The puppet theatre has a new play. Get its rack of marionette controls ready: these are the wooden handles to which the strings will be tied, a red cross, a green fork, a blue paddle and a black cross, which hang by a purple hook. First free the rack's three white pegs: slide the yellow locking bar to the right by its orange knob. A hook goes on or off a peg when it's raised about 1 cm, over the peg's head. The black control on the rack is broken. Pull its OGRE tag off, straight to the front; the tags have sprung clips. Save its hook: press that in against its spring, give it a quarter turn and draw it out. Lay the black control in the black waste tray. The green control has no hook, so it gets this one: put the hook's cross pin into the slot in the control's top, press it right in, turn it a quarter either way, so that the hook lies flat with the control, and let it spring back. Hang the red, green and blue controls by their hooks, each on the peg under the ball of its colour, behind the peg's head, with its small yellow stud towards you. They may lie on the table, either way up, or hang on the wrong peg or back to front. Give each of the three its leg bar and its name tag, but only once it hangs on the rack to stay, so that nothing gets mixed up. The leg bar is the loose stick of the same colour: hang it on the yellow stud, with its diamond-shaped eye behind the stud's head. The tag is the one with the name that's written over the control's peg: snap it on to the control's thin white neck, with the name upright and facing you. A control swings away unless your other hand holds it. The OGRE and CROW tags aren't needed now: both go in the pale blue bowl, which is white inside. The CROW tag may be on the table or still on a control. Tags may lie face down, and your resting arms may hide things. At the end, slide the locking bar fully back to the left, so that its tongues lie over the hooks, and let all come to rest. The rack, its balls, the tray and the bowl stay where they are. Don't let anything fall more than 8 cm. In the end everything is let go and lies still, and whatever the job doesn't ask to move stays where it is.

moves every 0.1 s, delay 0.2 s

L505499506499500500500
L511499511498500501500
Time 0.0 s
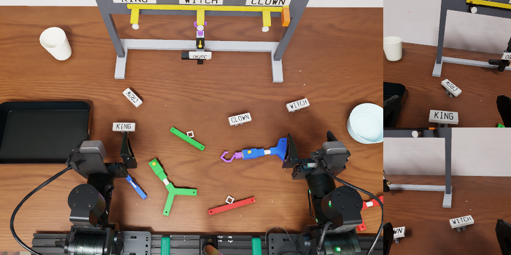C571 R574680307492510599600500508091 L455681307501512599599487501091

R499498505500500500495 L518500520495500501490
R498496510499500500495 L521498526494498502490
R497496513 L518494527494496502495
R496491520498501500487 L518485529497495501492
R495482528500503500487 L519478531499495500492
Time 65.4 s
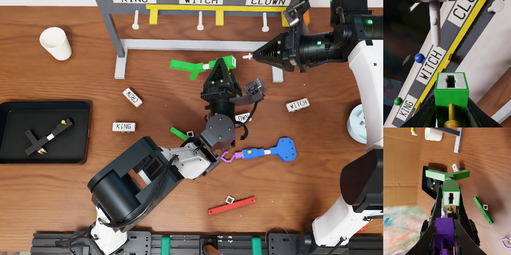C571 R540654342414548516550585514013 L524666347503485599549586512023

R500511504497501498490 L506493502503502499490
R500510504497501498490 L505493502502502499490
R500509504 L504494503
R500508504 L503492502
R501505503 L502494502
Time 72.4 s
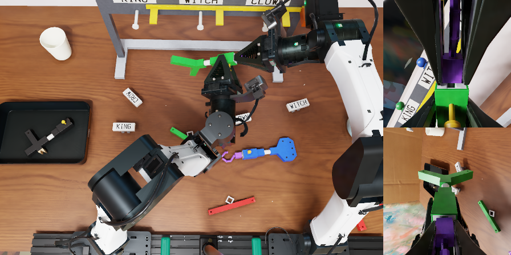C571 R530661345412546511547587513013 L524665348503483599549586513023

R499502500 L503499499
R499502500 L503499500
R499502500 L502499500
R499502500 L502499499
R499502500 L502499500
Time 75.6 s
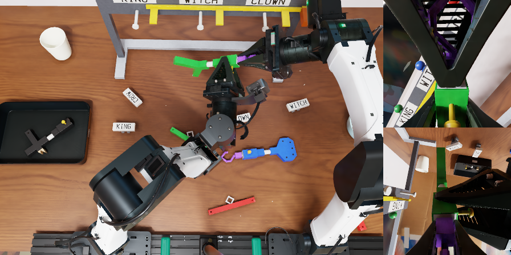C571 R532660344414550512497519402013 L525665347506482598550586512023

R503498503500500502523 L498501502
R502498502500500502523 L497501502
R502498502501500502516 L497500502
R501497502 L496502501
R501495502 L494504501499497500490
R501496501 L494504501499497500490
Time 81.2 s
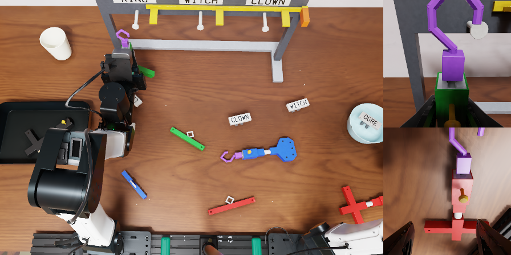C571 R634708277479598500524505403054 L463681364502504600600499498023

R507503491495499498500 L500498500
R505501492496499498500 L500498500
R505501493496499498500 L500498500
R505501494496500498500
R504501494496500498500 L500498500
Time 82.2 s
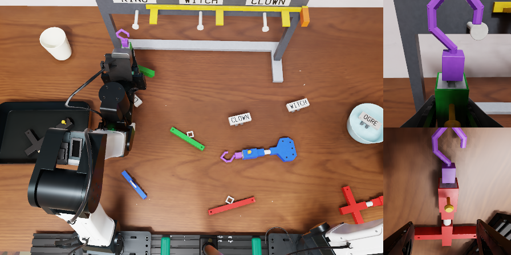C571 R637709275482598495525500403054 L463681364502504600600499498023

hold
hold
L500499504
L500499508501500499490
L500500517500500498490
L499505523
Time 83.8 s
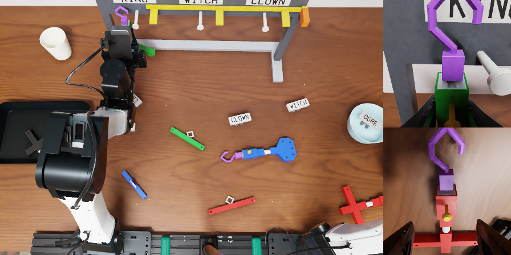C571 R637713274484599496524500403054 L463676378501499600600497499023

R493518500 L503515502497501500490
R492519500500500503500 L504509501
R492518500500500504500 L506505500
R492517500500500505500 L509505500
R493516501500500504500 L510505500
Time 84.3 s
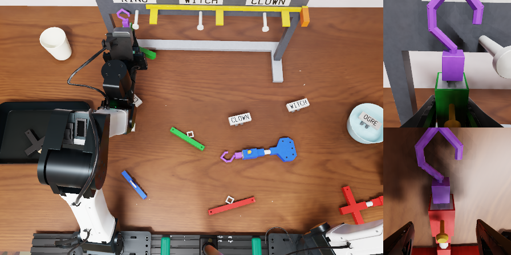C571 R636718273485599497524501403054 L463680378502502600600497498023

R493513501500500504500 L508505500
R493511501500500504500 L512504500
R494510502500500504500 L514504500
R494510502500500504500 L513504500
R494509501500500504500 L509504500
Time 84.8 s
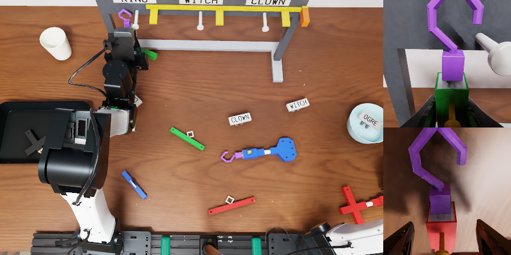C571 R636721273485599497524501403054 L465680378503502600600497497023

R493508501500500504500 L506503500
R493507501500500504500 L504503500
R493507501500500504500 L505503500
R494507501500500504500 L505503499
R495506501500500503500 L505503499
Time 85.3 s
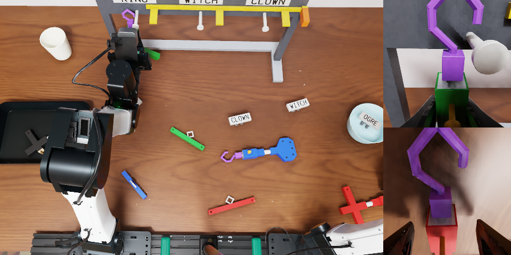C571 R636721273484599497523501403054 L466680378503503600600497497023

R497503501 L504503499
R498501501 L501502500
hold
hold
hold
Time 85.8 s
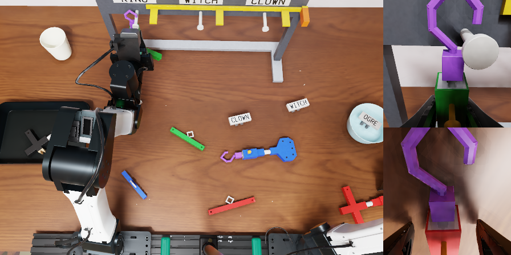C571 R635723273481598497523502403054 L467681378502503600600497498023

hold
hold
R500500500500500500460
R500500500500500500460
R500500500500500500474
R500500500500500500485
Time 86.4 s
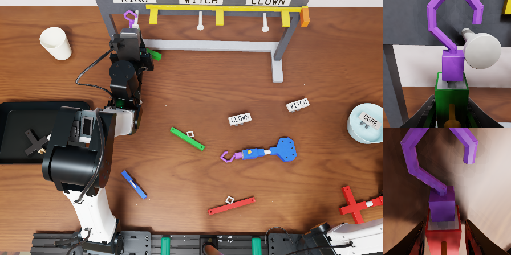C571 R635723273481598497523502403023 L467681378502503600600497498023

R500500500500500500485
R500500500500500500485
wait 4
R500495500
R500490500
R498476503501499499490
R496462507503498497490
R504463510504498494490
R504461520508496489490
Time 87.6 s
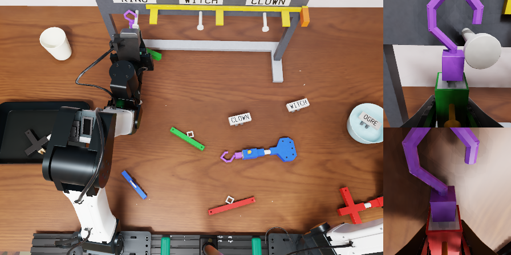C571 R631720272477597495523501403023 L467681378502503600600497498023

R495462524510495489490
R487461526511494490490
R480463526512493490490
R474469525512492491490
R471472525512492492490
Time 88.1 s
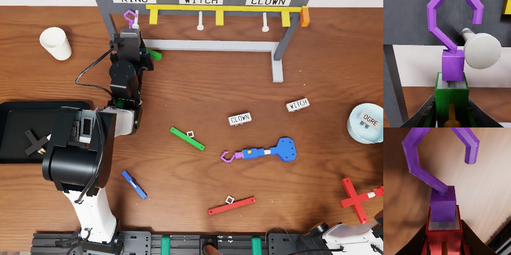C571 R629707281490599505531508405023 L467681378502503600600497498023

R471472526512492491490 L501501500
R471473527513493491490 L502502499
R473475526513493491490 L503502499
R474475527513494491490 L504504499
R473476527513493491490 L505506499
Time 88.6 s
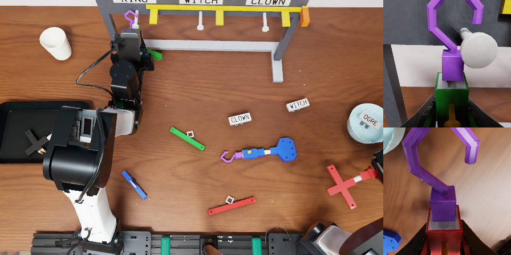C571 R617698291500598520545518413023 L468681378503502600600497498023

R475477525512494491490 L504508499
R475478524512494491490 L502510499
R475478524513494490490 L500511499
R477480521511495490490 L498511499
R478480521511496489490 L498510499
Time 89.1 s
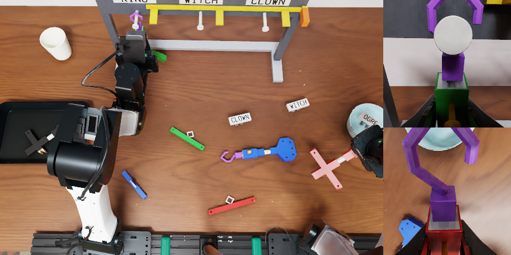C571 R604691303506593537560527424023 L471683378504502600600497496023

R478481523512496488490 L497508499
R481483520511497489490 L497507499
R481482520512497489490 L496506498
R481482522513496488490 L497505498
R483483520512497488490 L497504498
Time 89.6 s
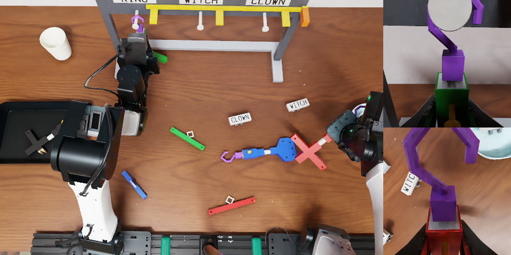C571 R592685313510585552572530437023 L471686379504502600600497496023

R483484520512497488490 L497504498
R482483522513496487490 L497504498
R484485520511497488490 L497504498
R484488521511497488490 L497504498
R482490524512496487490 L498504498
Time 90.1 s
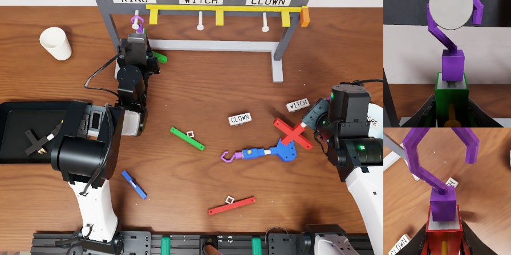C571 R580680324512573568582531452023 L471686379503502600600497497023

R484491520511496488490 L498504498
R484492520510496486490 L499504498498500500522
R482491523512495485490 L499504498498500500522
R484492521510495486490 L499503498499500500515
R484495519509495485490 L499502499
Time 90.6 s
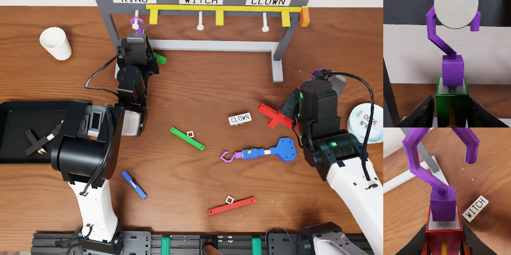C571 R568678335511558581589530466023 L471686378502502600600497498043

R481494523511494485490 L500502499
R482494520510494486490
R482498520510494485490 L500501496
R479497523511494484490 L500500493
R481498520509494485490 L500498492
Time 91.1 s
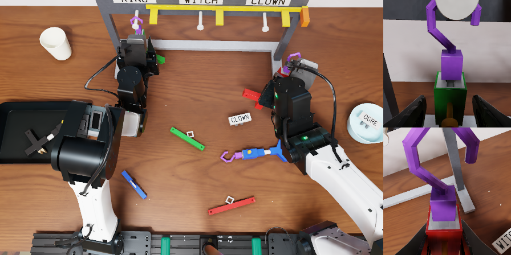C571 R558677345508543590595523481023 L470687378502503600600497498044

R482502519508495484490 L500493487
R483498519510495486490 L500489483
R483500518508495487490 L500486481503500499500
R488500513506497488490 L500481486504500499500
R492496513505498491490 L501481489505500499500
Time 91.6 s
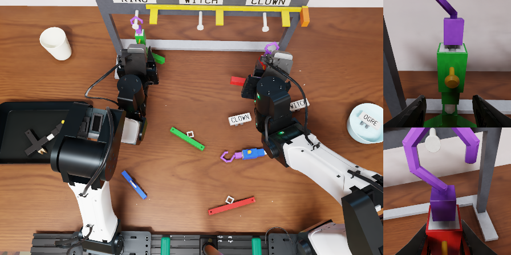C571 R548680355503529596599512493023 L470692372502507600600498498044

R494491514505499493490 L501482492505500499500
R494488515505499495490 L501485493504500499500
R494483516506499496490 L500484494504500499500
R494478516507499498490 L500483494504500499500
R494477516507499498490 L500483495504500499500
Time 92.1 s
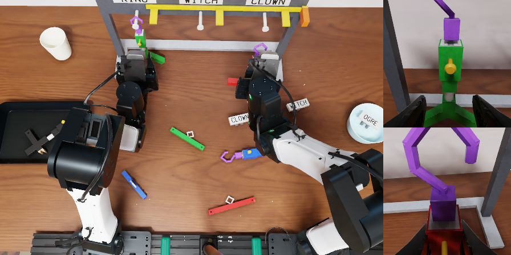C571 R546685358502528596600504497023 L470691368502507600600498498044

R493479516507499499490 L501483495504500499500
R493479516507499499490 L501484495504500499500
R495480513506499499490 L501484497505500499500
R496479511506499499490 L501484498505500499500
R496477509506499500490 L501485499504500499500
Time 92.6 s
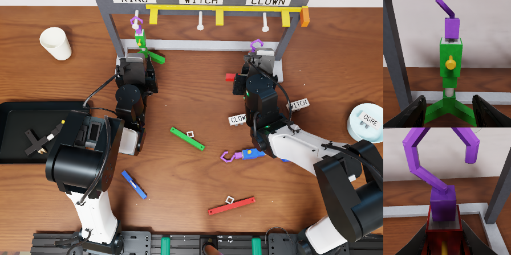C571 R544685361502526596600502498023 L470690366502507600600498498044

R497478509506500500490 L501487499503500499500
R497478509506500500490 L501486500503500499500
R497478509506500500490 L501486500503500499500
R498483506504500500490 L501488500
R500490503 L501493500
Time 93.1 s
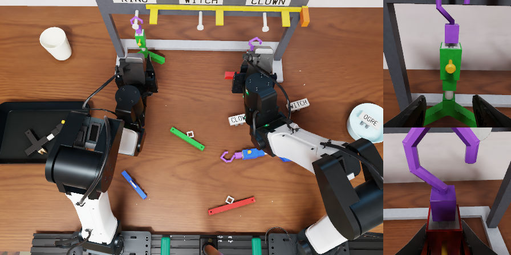C571 R543682362501523597600502499023 L470688366502504600600497498044

R500495501 L500498500
R501496500
R501497500
R501498500
R500498500
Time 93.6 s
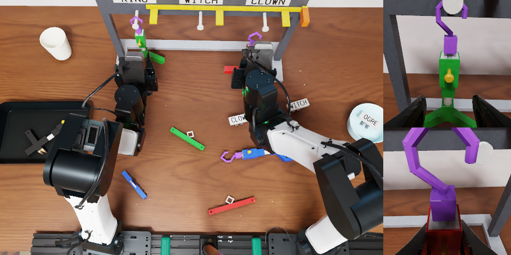C571 R543680363500521598600501499023 L470687366502503600600497498044

hold
R501498500
hold
R501498500
R500498500
R501498500
R501498500
R501498503
R501497507
R502497515
R502500522498500500490
R501507527497500499490
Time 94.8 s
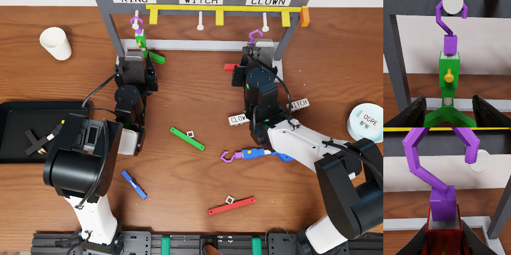C571 R543677365501520598600502498023 L470687366502503600600497498044

R499515526496499499490
R498518518496499498490
R497517513497499498490
R497515512497499498490
R498515509497499499490
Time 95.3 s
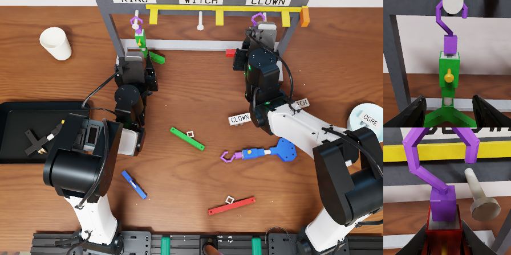C571 R544675374502520598600503498023 L470687366502503600600497498044

R499516506497499499490
R499516503497499498490
R498516502497499498490
R500517502497500498490
R502517502497500499490
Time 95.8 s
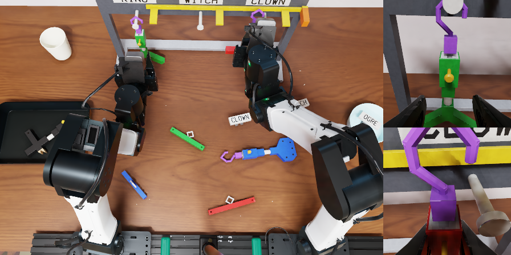C571 R544675376501520598600503498023 L470687366502503600600497498044

R506515502
R508512501
R508512500
R507513499
R507514498
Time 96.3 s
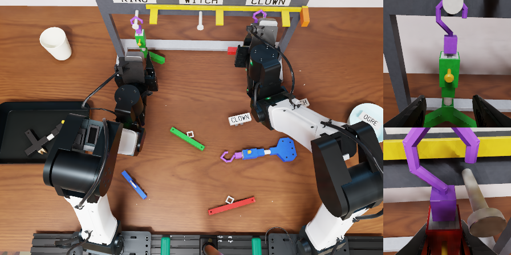C571 R546676377502521598600503497023 L470687366502503600600497498044

R507515497497499499490
R504516496497499498490
R503515495497499498490
R503516495497500498490
R503515495497500499490
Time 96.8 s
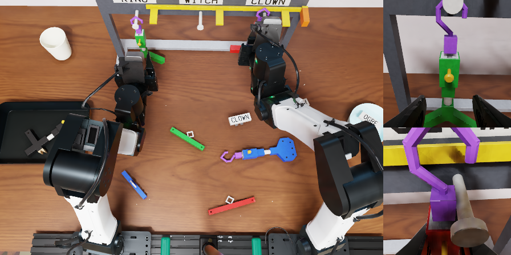C571 R547676377501520598600503499023 L470687366502503600600497498044

R503516495497500499490
R503516495497500499490
R503514495
R503510497
R501505499
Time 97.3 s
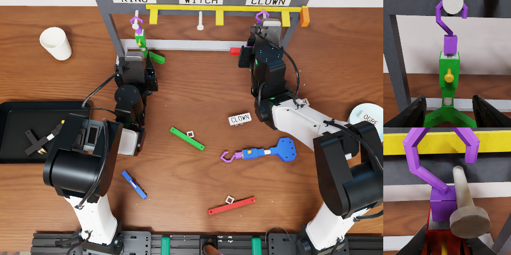C571 R548678376500522598600502499023 L470687366502503600600497498044

R499502500
R499502500
R499502500
R499502500
R499502500
R499502500
R499502500
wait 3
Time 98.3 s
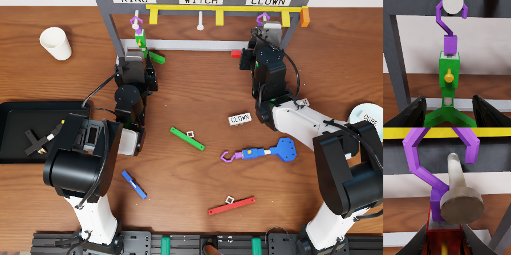C571 R548680376501523597600502499023 L470687366502503600600497498044

hold
R501501500
R502502499
R504506499500500499490
R506509499
R506512500
R506513500
R504510501
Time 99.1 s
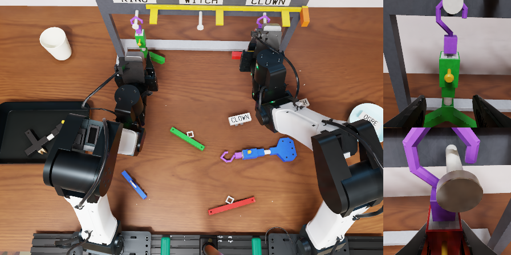C571 R549682376501522598600501499023 L470687366502503600600497498044

R502508501
R502503501
R502502500
R502502500
R502502500
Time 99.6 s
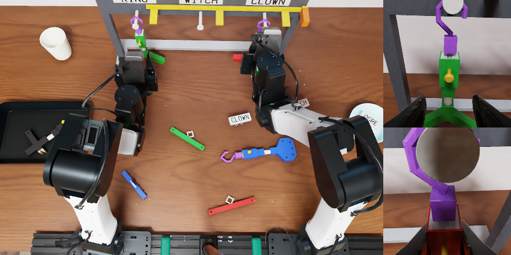C571 R550684376502522597600501498023 L470687366502503600600497498044

R501502500
R501502500
R501501500499499500521
R501501500499499500521
R500500500499500500515
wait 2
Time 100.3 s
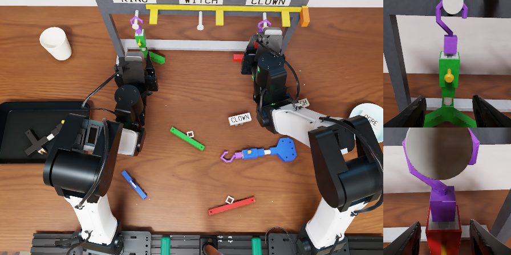C571 R550685376501523597600501499043 L470687366502503600600497498044

hold
hold
R500498501
R499496497
R499495493
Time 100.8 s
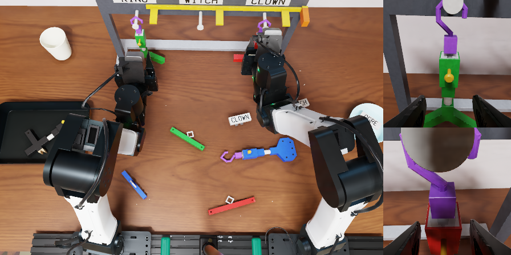C571 R550685376501524597600501499043 L470687366502503600600497498044

R499493480501499500500
R500491468
R497486463500496497500
R494484464499494495500
R494491469495490491500
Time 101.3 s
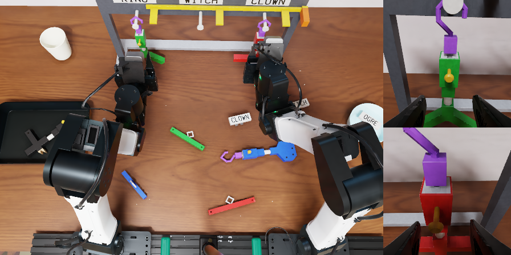C571 R551687368500527596600499500043 L470687366502503600600497498044

R493498473492486488500
R491502476491483487500
R490501477491482486500
R492501477491481486505
R493501478491482486505
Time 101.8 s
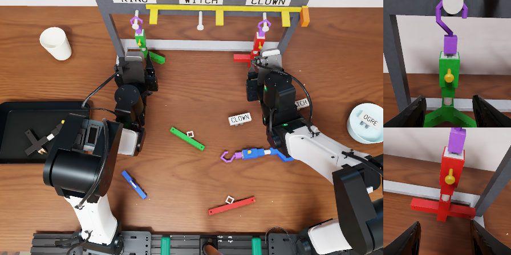C571 R550689356491542590598485517043 L470687366502503600600497498044

R493500478492481486500
R492499480492481487500
R493496481493481487500
R492493484494481488500
R491487488496481488500
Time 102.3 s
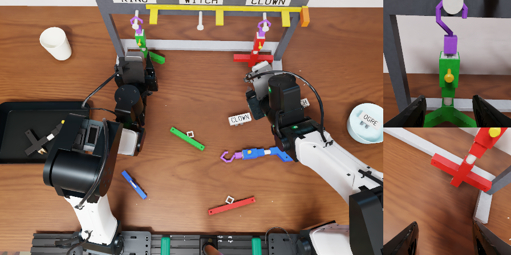C571 R549697344483564575587474542047 L470687366502503600600497498044

R490485490497481488500
R491485489496481488500
R490487488496481488500
R490487489496481489505
R488488489496480489505
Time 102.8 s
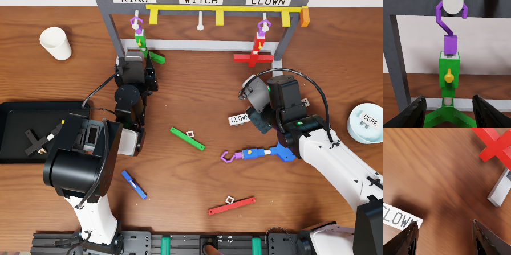C571 R549701334482580557570469565047 L470687366502503600600497498044

R487490488495480489500
R487492488494480489500
R489496488493480488500
R490500488493481488500
R490501488493481487500
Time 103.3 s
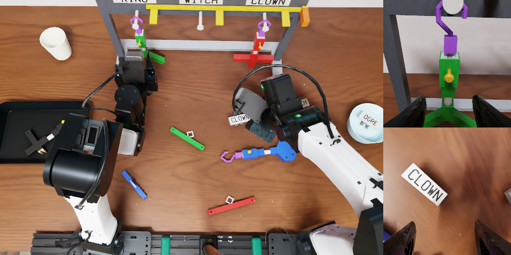C571 R548701325485591539547472583051 L470687366502503600600497498044

R492501488492481487500
R493501489492482487505
R494502489493482486505
R493503488493482486500
R494503488492482486500
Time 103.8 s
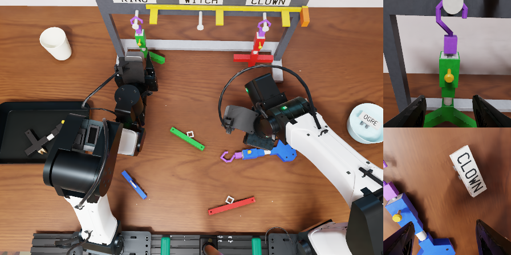C571 R546705315494598519522482596056 L470687366502503600600497498044

R495500496496487491500
R496500498497489492500
R496499497497489492500
R495500495496489492500
R495499499498491494500
